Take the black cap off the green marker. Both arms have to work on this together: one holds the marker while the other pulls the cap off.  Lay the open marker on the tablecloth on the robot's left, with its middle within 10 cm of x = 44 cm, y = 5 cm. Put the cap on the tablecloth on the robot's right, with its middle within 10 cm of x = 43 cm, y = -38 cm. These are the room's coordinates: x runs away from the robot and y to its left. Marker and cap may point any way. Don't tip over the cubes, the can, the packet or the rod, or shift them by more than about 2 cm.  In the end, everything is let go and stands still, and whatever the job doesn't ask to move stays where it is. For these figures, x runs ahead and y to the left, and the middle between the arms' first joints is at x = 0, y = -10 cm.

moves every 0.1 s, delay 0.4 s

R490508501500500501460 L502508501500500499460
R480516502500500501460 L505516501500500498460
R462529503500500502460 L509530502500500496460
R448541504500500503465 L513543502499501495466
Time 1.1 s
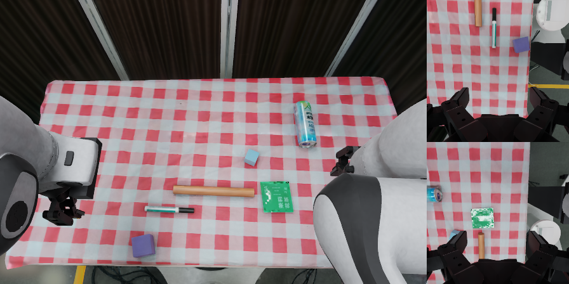C567 R557648282500600500496500400085e553563164 L433646286499600501498501400085e429563166

R436552504499501504474 L517554502498501493475
R431557504499501504483 L520560502498501492485
R429560505499502504491 L520562503498501491495
R429561505499502505500 L520563503498502491500
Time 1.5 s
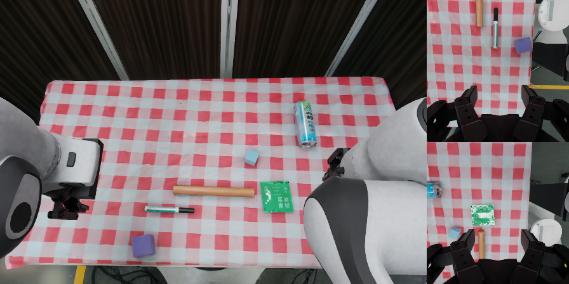C567 R552651282499600501497501400060e553562165 L433649287500600502498502400058e429563167

R429561506498502505500 L519562503498502491500
R429561506498502505500 L519562503498502491500
R428562506498502505500 L518562503498501492500
R427562507498502505500 L518562503498501492500
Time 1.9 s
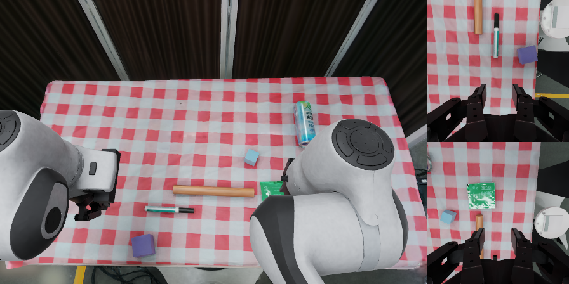C567 R533665284495600502498502400038e554559173 L438664288506600502498502400038e428560174

R426562508497502505500 L517562503498501492500
R424562509497502505500 L517563503498502492500
R428559510497503505500 L515560503498502493500
R432557509497503505500 L512557503498502495500
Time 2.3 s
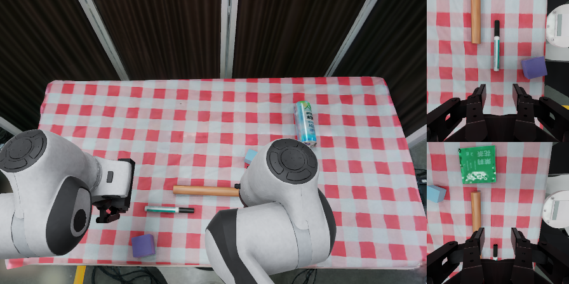C567 R513681285490600503498503400038e551556190 L443680289514599501498502400038e427556187

R443550509497502504500 L509549504498501496500
R452543508498502503500 L507541506498501497500
R464533508498502502500 L505531507
R473525506 L503523507
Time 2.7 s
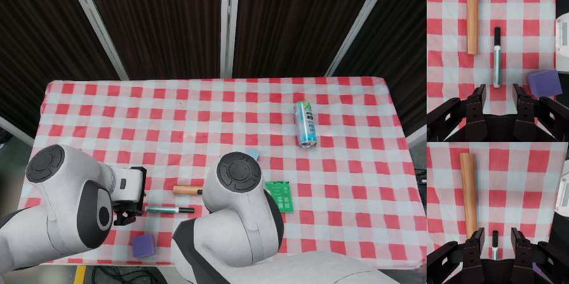C567 R493696286486599503498502400038e544556211 L449696289522597501497501400038e429555205

R482516505 L501516506
R489510505 L500510505
R494507504 L499507503
R496506504 L499505502
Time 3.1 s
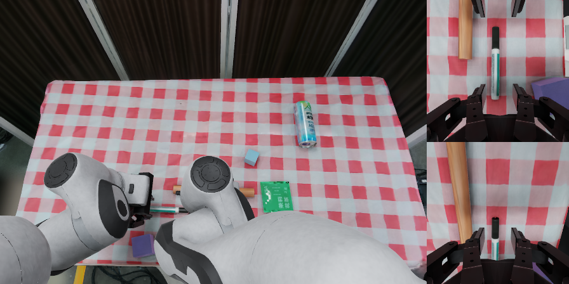C567 R480707288484599501497500400038e538561226 L452706289526597499497500400038e433556218

R497506503 L499505502
R497506502 L499505501
R497506502 L499505501
R498505501 L499504501
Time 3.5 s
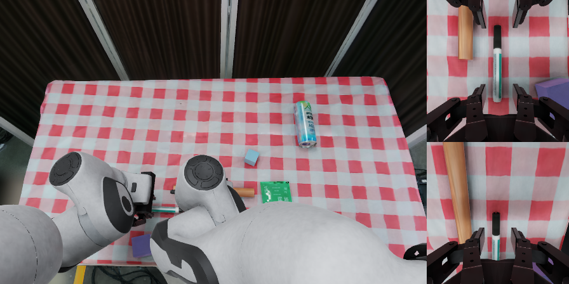C567 R478708288483599500497499400038e537563230 L452708290526597498496499400038e434557222

R499503501 L499503501
hold
hold
hold
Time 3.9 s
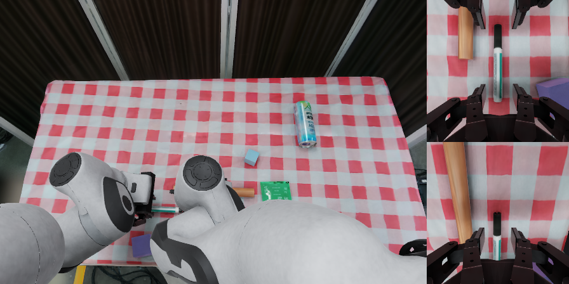C567 R477709289483599500496500400038e536563231 L452709290526597499496500400038e434557223

R500498500
hold
R501498499
R501499499
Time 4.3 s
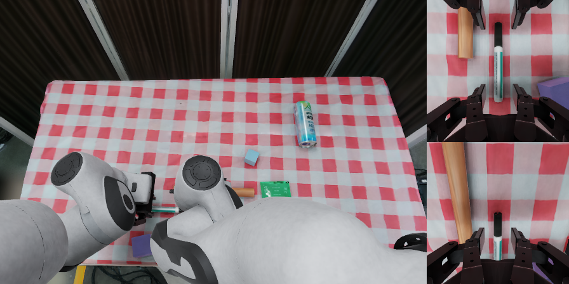C567 R477710289483599500496500400038e536564232 L452710291525597498496499400038e435558224

R501499499
R501499499
R501499499
R497510499 L501511500
R492522499 L501523502
R493529499 L500530502
R494534499 L500534502
R496529501 L501530502
R496523503 L502523503
R496514504 L503515504
R496508505 L502508504
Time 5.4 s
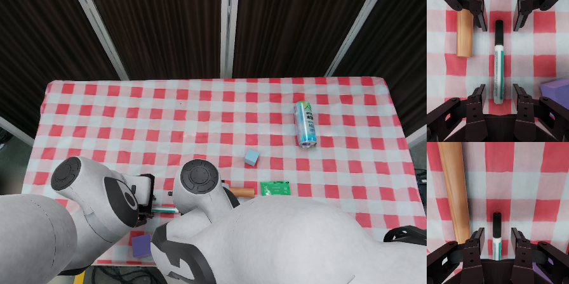C567 R476714288483599501496500400038e534566234 L451714290527596500497501400038e437559228

R497505504 L502504503
R497503503 L502503502
R498504503500500501462 L502503502501501500461
R498504502500500501462 L502503501500501500461
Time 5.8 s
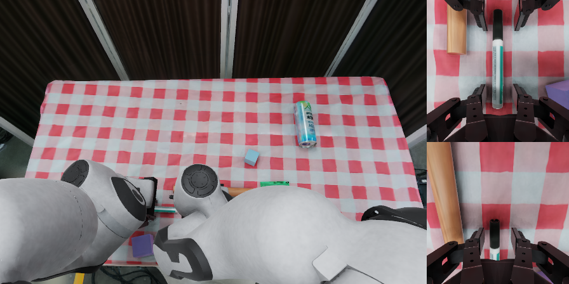C567 R476719288484599500496499400038e532569239 L451720290526597498496499400038e440562235

R498504502500500501465 L501503501500501500465
R499504502500500501474 L500502501500500500475
R499502501500500500483 L500501500500500500484
R499502500500500500487 L500501500500500500485
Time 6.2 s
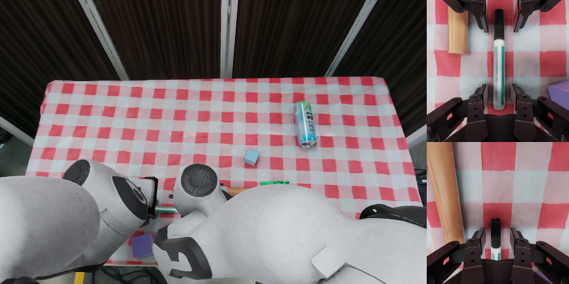C567 R475720288483599500496500400031e532569239 L452720291526597499496500400030e440562235

R499497500500500500487 L500495500499500500486
R499491500500500500487 L500489500499500500486
R499484500 L500483500
R500478499 L500476500
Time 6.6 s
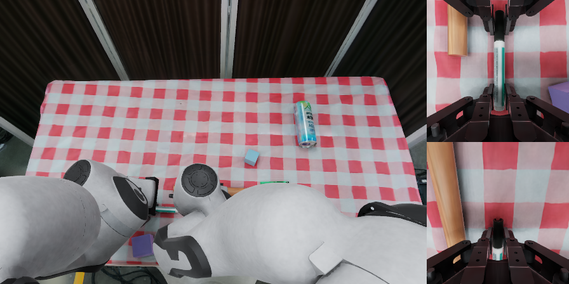C567 R475720289483599501496500400014e532569240 L452720291526597499495500400014e440562235

R500474498 L501473499
R502472495 L502471496
R507476492 L503476493499498497490
R513481490 L504482491499498497490
R521487489 L504487490498499497490
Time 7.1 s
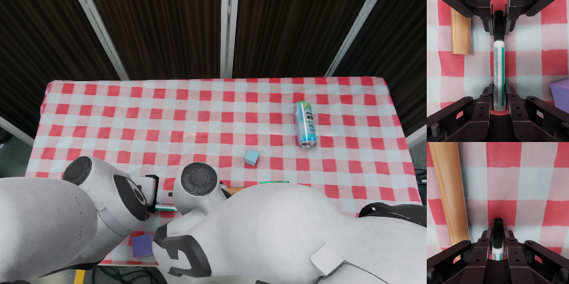C567 R474719290482598502495501400014e532569239 L451718292524597499494500400014e439562234

R527490488497499499490 L504490489498499498490
R530492488497499499490 L503491490498499498490
R531493489498499498490 L501492491
R530493489498499498490 L499492491
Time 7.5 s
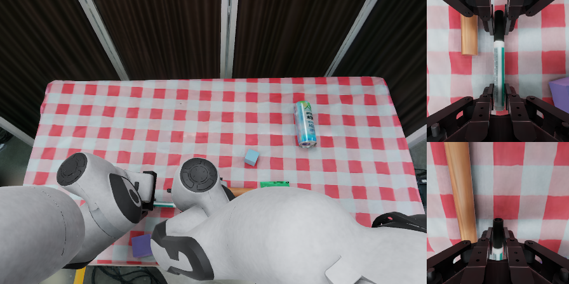C567 R474714292482598503495502400014e534567237 L451714293524597501495502400014e437560230

R525492490 L500494493
R522491490 L501496495
R520491491 L502498497
R520491491
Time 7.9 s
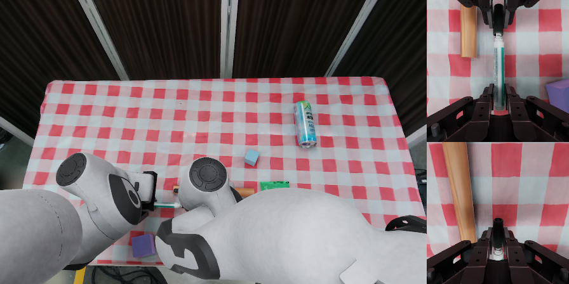C567 R479714291482598502494501400014e536566236 L452713292525597500496501400014e437559228

R518490491 L501502501
R514490491 L500503502
R511490491 L499503503
R509490491 L499503503
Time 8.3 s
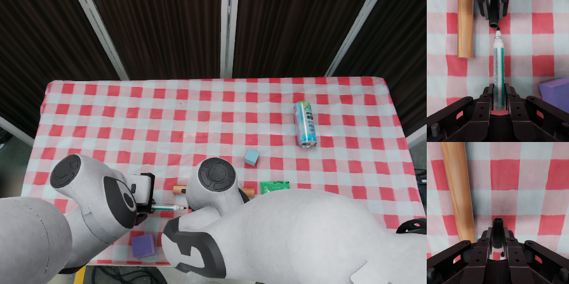C567 R483715291482598502494501400014e537565236 L452711290527596499496500400014e435558225

R508490491 L498503503
R509490491 L499503503
R508491492 L499503503
R506492495 L499503503
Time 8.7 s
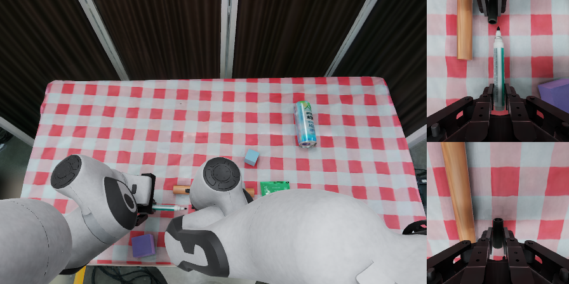C567 R485715291482598501494500400014e538565235 L452711290527596499496500400014e435558225

R504495497 L499502503
R501498499 L500502503
L500501502
R499502501
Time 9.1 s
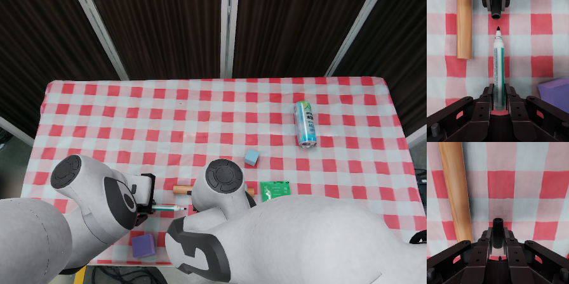C567 R486713289482598501495500400014e539564233 L452711290527596499496500400014e435558225

R498503501
R498503501
R498503501
R498503501
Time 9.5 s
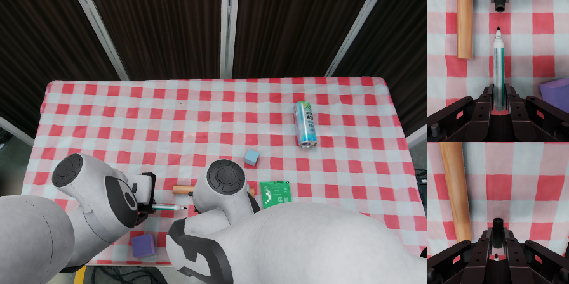C567 R487711288483599501496500400014e539563231 L452712291526596499496500400014e436559226

R498503501
R498502501
R498502502
R498501502
R498500503
R498500503
R499500502
hold
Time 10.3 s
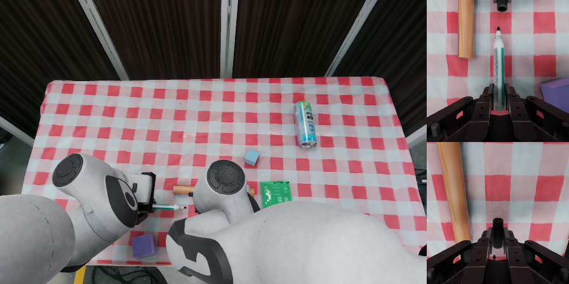C567 R487712288483599500496500400014e539563231 L452712291526597499496500400014e436559226

hold
hold
R511495501 L492497502
R522490501 L484495505
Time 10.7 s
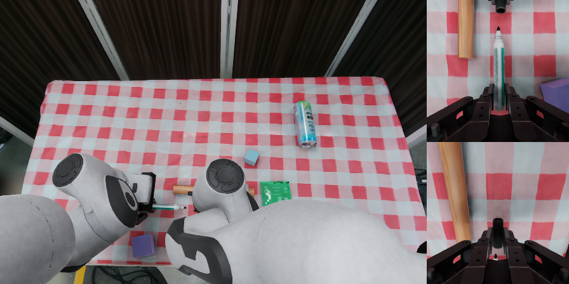C567 R487712288483598500496500400014e539563231 L452712291526597499496500400014e436559226

R542482501 L470491512
R558473499 L457488519
R576469499 L452490529
R588467500 L454494535
R594472503 L466507530498502498490
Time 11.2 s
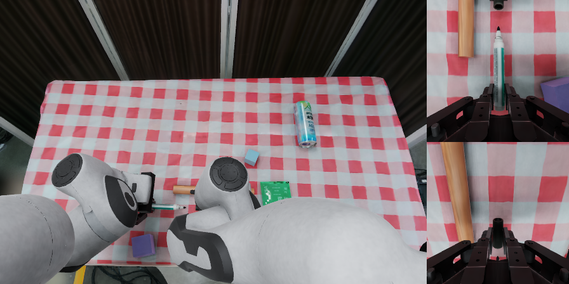C567 R489712289482598500495500400014e540562231 L451712291526597499496500400014e435559226

R596479507 L476521523497503499490
R595487510 L487529514496503499490
R592492512 L494531508496502499490
R590496513 L497525506497502498490
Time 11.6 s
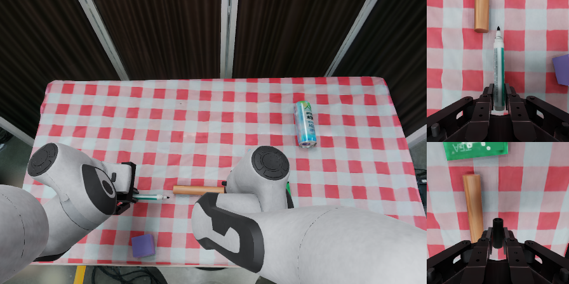C567 R509706293481598500495499400014e546559224 L438709299525597502498503400014e433559228

R589497515 L498518506
R579508517 L498511507
R570520517 L497507508
R548536512498497500490 L497504508
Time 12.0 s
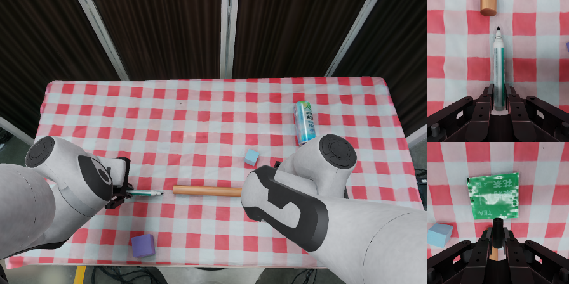C567 R538703298482598502494501400014e552557219 L434715302524597500497500400014e433562236

R530547508497497500490 L497503507
R514546506498498499490 L497502506
R505541506 L498502506
R501529506 L498501506501500499530
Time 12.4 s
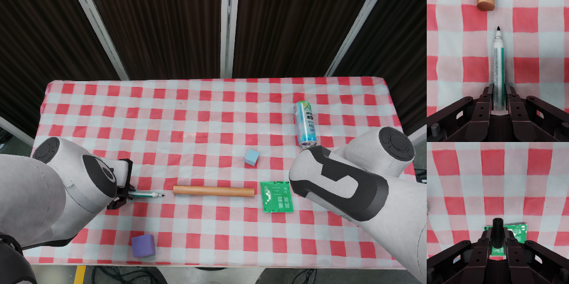C567 R562704302482598503494502400014e558558223 L434719302525597498496499400014e435564240

R500518506 L498500506501500499530
R499509506 L498494505500500499529
R499504505 L498489504500500499520
R499502504 L498473503500500499511
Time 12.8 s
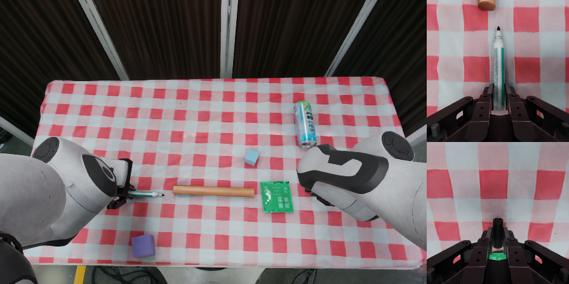C567 R568716302482598500495499400014e562563235 L434719302525597498496499400015e434564240

R499501504 L498458501
R499500503 L498448500
R499499503 L499444496
R499498503502500499531 L500457491
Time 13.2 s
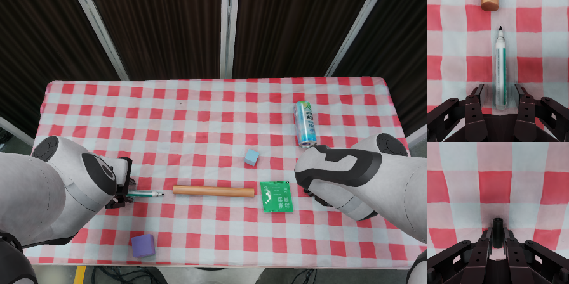C567 R568720303482598499495498400014e563566239 L434718303525597499496500400043e434564239

R499498503502500499531 L501472487
R499492503502500499530 L501486486
R499486502501500499522 L500494486497500499500
R499471502501500499513 L499497488497500500500
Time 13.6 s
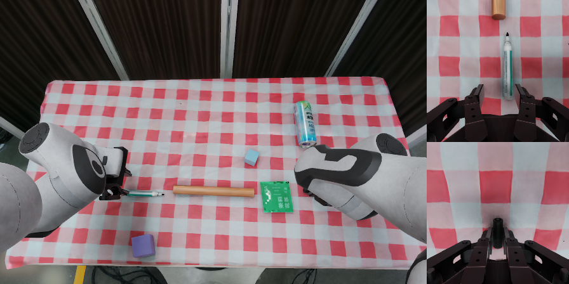C567 R568720303482598499495498400014e563566239 L433707307525597500495501400044e432560232

R499455500501500499505 L499497490497500500500
R499447498 L499496493
R499443496 L500495496
R498457493 L501496498
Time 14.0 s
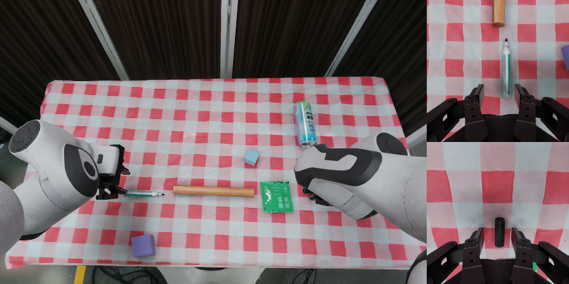C567 R568719304482598500495499400042e563565238 L434703306526597501496502400044e430558226

R498472490 L501498499
R497486488
R498495487
R498497488498501499500
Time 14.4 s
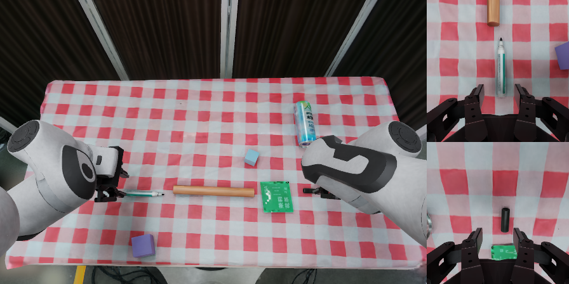C567 R569708307482598502497501400044e561561231 L433702304526597499496500400044e430558225

R498497489
R498495491
R498495494
R499495497
